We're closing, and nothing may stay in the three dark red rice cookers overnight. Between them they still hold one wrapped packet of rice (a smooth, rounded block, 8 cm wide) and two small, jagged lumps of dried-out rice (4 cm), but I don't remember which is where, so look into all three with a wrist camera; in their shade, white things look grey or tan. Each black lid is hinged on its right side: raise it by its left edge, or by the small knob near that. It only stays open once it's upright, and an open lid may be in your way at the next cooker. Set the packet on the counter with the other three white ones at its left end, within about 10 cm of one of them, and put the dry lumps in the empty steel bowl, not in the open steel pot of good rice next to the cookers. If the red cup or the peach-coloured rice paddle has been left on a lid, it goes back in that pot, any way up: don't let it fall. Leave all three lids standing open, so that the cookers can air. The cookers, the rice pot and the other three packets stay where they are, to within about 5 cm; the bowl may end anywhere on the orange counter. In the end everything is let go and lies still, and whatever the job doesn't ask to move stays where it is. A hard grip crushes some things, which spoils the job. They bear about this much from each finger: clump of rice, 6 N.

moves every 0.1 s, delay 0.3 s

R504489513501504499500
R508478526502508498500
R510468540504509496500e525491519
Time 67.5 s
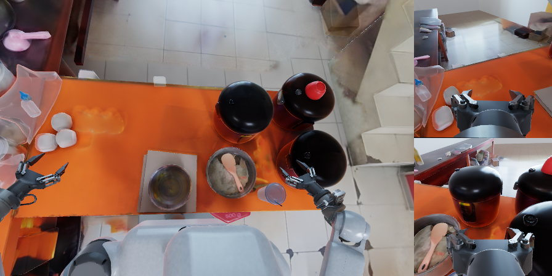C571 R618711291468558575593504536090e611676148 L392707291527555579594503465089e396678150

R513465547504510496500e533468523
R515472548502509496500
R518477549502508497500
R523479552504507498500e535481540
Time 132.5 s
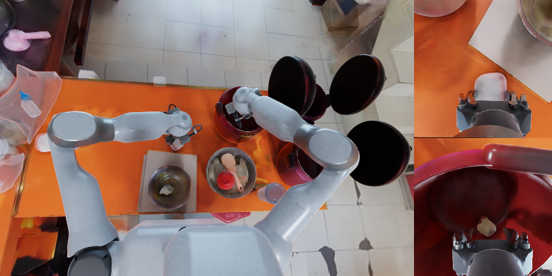C571 R582744365528592528458485589072e603621280 L498765325502600502415503447066e424650296

L499501500500500500504
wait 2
R503502502496495501500
R505505504493489503500
R512506507491485503500
R514509506489483504500
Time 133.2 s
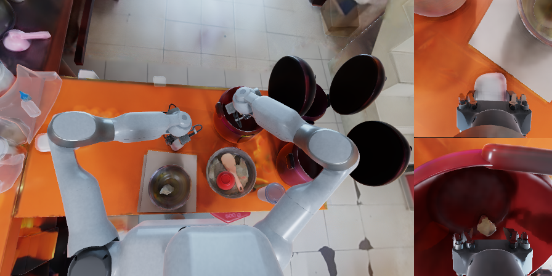C571 R581744364527592527456486589072e603621280 L498765325502600502415503447066e424650296

R515509507490485504500
R514509507491487503500
R511515506493491501495
R508520507496495500495
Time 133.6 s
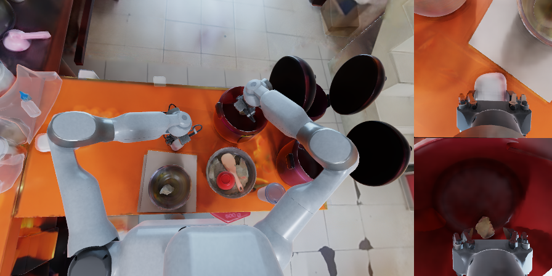C571 R584746366515597519435495576072e604624281 L498765325502600502415503447066e424650296

R503524505498497501495
R502525504500499500495
R501516502500500500495
R499506500499500500495
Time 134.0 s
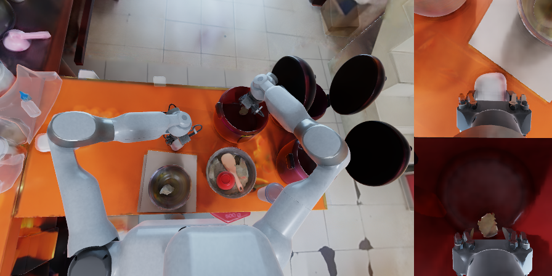C571 R588752369511599512427500568068e603629284 L498765325502600502415503447066e424650296

R499500501500500500495
R498500501500500500495
R498501500500500500495
R498500501500500500495
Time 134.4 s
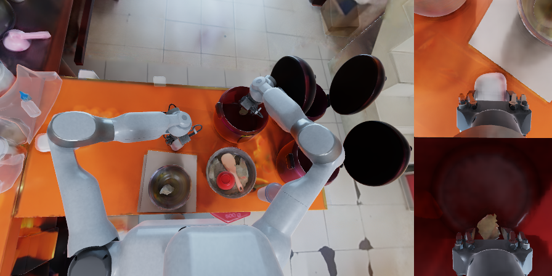C571 R589757369511599512426500568062e603632286 L498765325502600502415503447066e424650296

R498500500500500500495
R499500500500500500495
R500500500500500500495
R500500500500500500495
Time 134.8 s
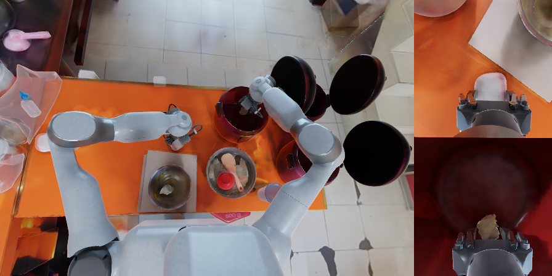C571 R589757369511599512426500568056e602632286 L498765325502600502415503447066e424650296

R500500500500500500495
R500500500500500500495
hold
hold
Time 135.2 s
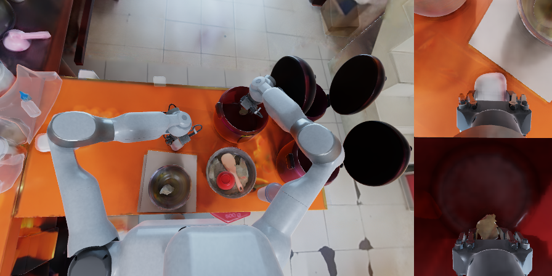C571 R588757369511599512426500568049e602632286 L498765325502600502415503447066e424650296

hold
hold
hold
R500500500500500500495
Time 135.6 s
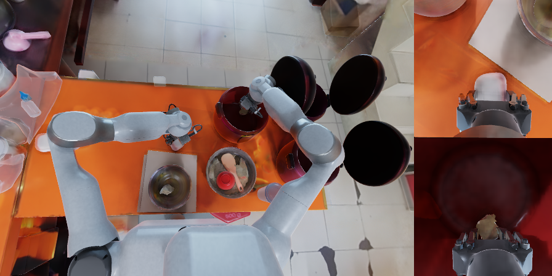C571 R588757369511599512426500568045e602632286 L498765325502600502415503447066e424650296

R500500500500500500495
R500500500500500500495
R500500500500500500495
R500500500500500500495
R500500500500500500495
R500500500500500500495
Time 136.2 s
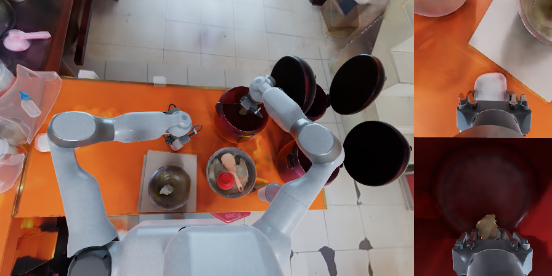C571 R588757369511599512426500568040e602632286 L498765325502600502415503447066e424650296

R500500500500500500495
R500500500500500500495
R500500500500500500495
R500500500500500500495
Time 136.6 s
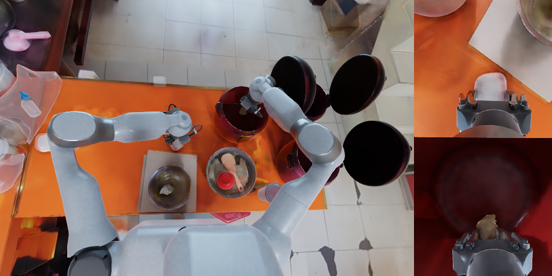C571 R589757369511599512426500568033e602632286 L498765325502600502415503447066e424650296

R500500500500500500495
R498486499500500500508
R497471497
R496456499
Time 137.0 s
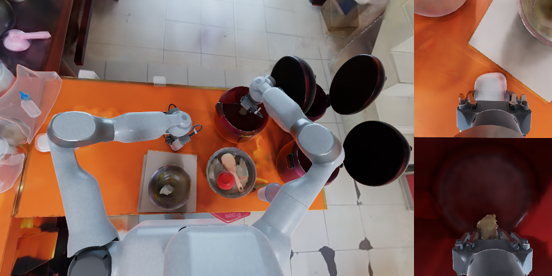C571 R589757369511599512426500568032e602632286 L498765325502600502415503447066e424650296

R497451498e511480483
R495442496e512478480
R492436495
R491432495
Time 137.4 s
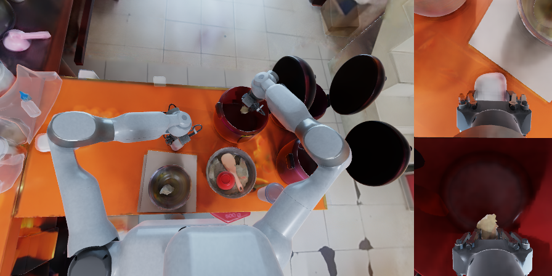C571 R587746367512599511426501568032e604626282 L498765325502600502415503447066e424650296

R491431494
R493441495
R494450497
R497473498
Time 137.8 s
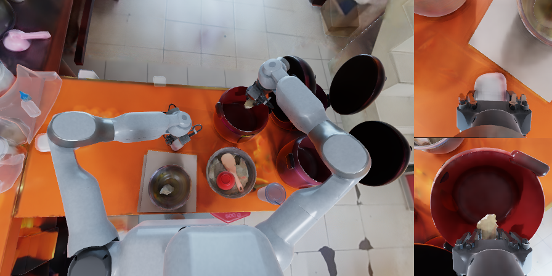C571 R585725365511599511427501568032e606618275 L498765325502600502415503447066e424650296

R498489502
hold
hold
hold
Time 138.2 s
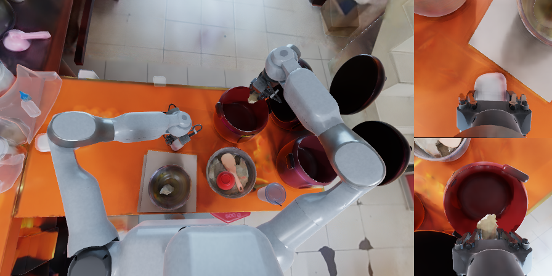C571 R583706363511599512426500568032e607611270 L498765325502600502415503447066e424650296

R488498487499501501500 L499483499
R474497473498501502500 L498466499
R461495461497500504500 L488454502500497500500
R456494455497501504500e496479482 L476455502499494500500
R455496453497501504500e493478482 L457468502499490500500
R456497453497500503500 L446479501499487500500
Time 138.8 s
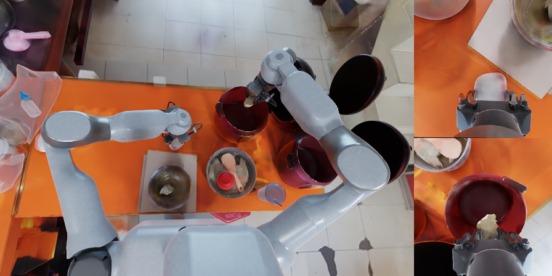C571 R576706355509599510428500569032e607608267 L496757324501600501416502446066e420646294

R456500453496500504500 L438487499498486501500
R454501453496500504500 L439488499498486501500
R454504453497500504500e492487490 L439489499498486501500e464489469
R455506453497500504500e491487492 L439491499499486501500e467489468
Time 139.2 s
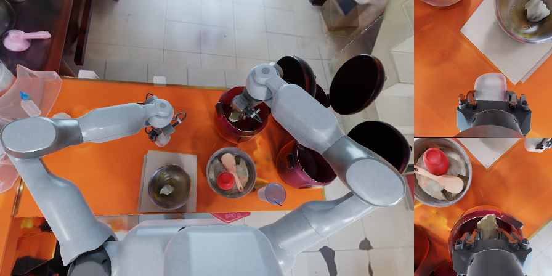C571 R558705336503600504430499571032e606602261 L477746325501600499425500434066e406639285

R458510453497500503500 L438494500500485501500
R457513453497500504500 L438496499500485500500
R458518452497500504500 L438498498501485500500
R459521453497500503500 L438500499502484500500
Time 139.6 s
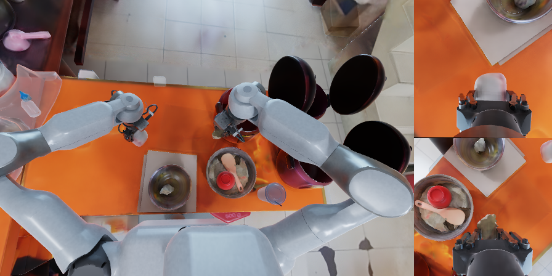C571 R539707317496600499431498573032e603598258 L450743324500600497441497419066e390637272

R461526452497500503500 L438502499502484500500e477503464
R462530453497500503500e490509521 L437504500503484500500e480504464
R463533452496500503500e487512527 L439507500503485500500
R462534452496500504500 L440511499503485499500
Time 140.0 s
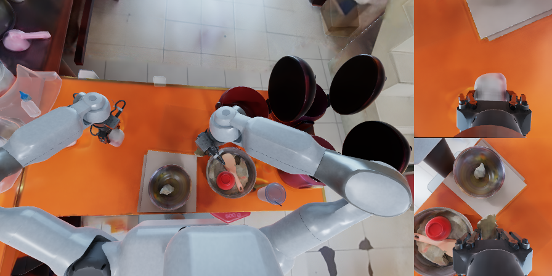C571 R524713300491599495433497574032e601596259 L428744322500600498458498409066e379639258

R471537460497499503500 L455515501502488499500
R478539467497499502500 L466519502502492500500
R485540477e470512527 L479525502501496500500
R490539482e469512525 L484530500
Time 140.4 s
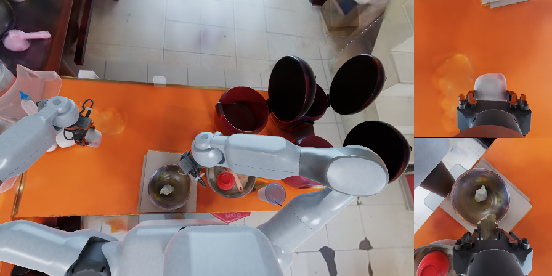C571 R507727281484598492435495576032e593601270 L400749321501600502481502402066e371643243

R496541489 L491528500
R498542491 L494525501
R499538494 L498513502
R499534495 L500503501
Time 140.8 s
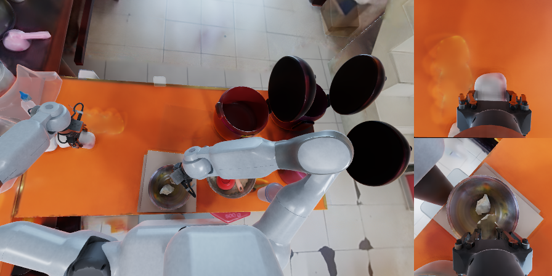C571 R500742274482598491435495576032e583607281 L391760321500600503486503401066e370647242

R500520497499500499522 L502498503501500500523
R501508498499500499522 L502498503501500500523
R501501501500500500516 L502498502500500500517
L501497502500500500505
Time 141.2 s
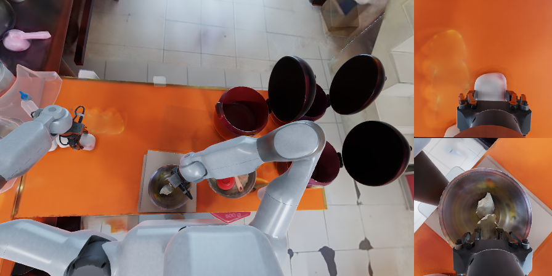C571 R499756272483598490435496576035e576615289 L389765321500600503486503401069e371648244

L501498502
L500499502
hold
hold
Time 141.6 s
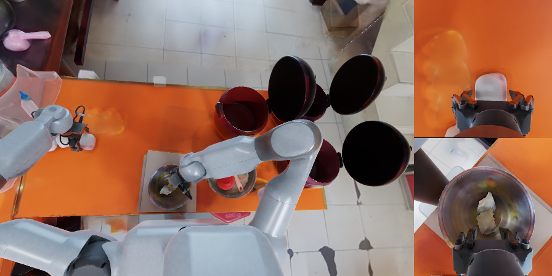C571 R499757272483598490435497576053e576616289 L390765321500600503486503401088e370648244

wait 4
R502481501 L500480500
R505462502 L501461499
R503443508502500501518 L502443502
R504434509502500501518 L502437500
R501442509502500502530 L501445502
R500453509502501502521 L501457502
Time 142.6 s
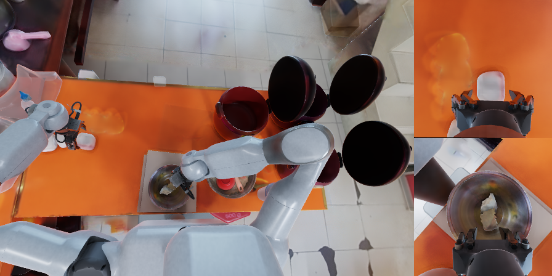C571 R501747271484598488434499575056e580610284 L390754321500600502487502401088e370646241

R500475505502501501513e505484479 L501478500
R497490506e498490490 L501493500
R500499502 L500502497
L500502498
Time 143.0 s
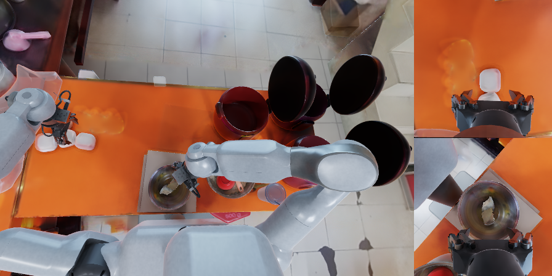C571 R503727273483598488435498576087e589599271 L390734321500600503487503401088e369643236

L500501498
L500501498
L500501498
hold
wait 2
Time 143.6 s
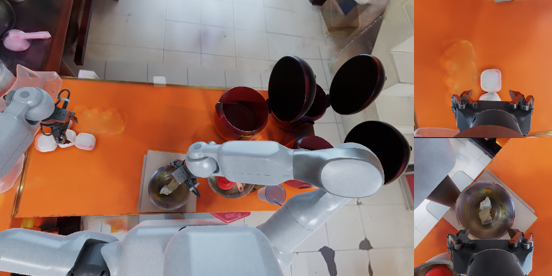C571 R502726274483598490435496576089e589597269 L390733321500600503486503401088e368643235

hold
hold
hold
hold
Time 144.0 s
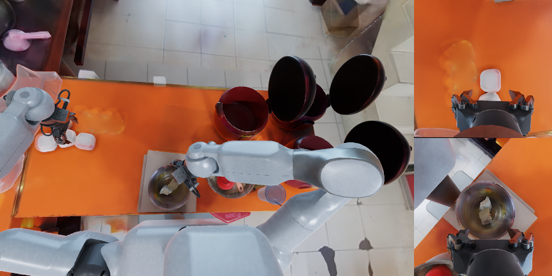C571 R502726274483598490435496576089e589597269 L390733321500600503486503401088e368643235

hold
hold
hold
hold
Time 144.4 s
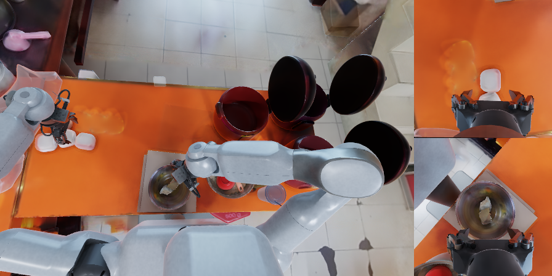C571 R502726274483598490435496576089e589597269 L390733321500600503486503401088e368643235

hold
hold
hold
hold
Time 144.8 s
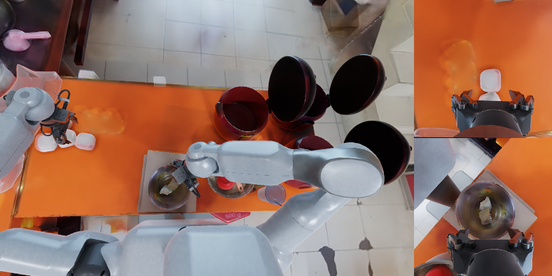C571 R502726274483598490435496576089e589597269 L390733321500600503486503401088e368643235

done
